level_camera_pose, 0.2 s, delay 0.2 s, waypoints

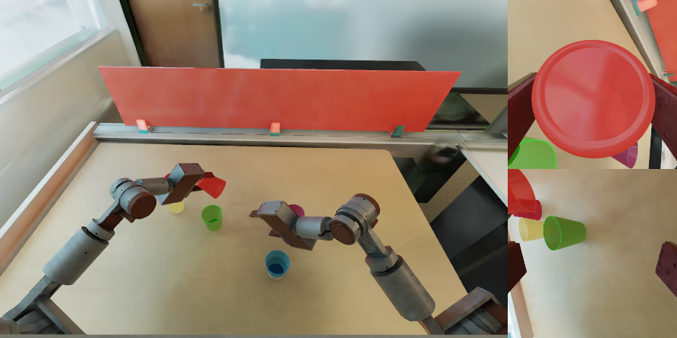R 31 660 387, -52 71 47, 66 69 -30, 84. L -174 666 561, 54 59 60, 62 -76 20, 62. Base. Camera 831, 0 73 68, 100 0 0
R508665347448571547566569470084 L456667390554559560562424520062 B500500500

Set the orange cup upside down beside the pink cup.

R513670334461575553589546501084 L449669400532571563590456503022 B499500500
